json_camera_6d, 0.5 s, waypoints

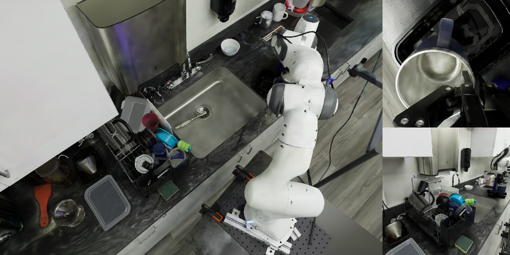R 508 -305 1405, 0 47 88, -32 -84 45, 6. Camera 1251, -1 -45 -89
{"arm": {"position": [0.508, -0.305, 1.405], "rotation": [-0.947, 0.282, -0.153, -0.321, -0.835, 0.447], "gripper": 0.006}}

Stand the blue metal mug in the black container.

{"arm": {"position": [0.510, -0.291, 1.437], "rotation": [-0.959, 0.258, -0.122, -0.285, -0.851, 0.441], "gripper": 0.000}}
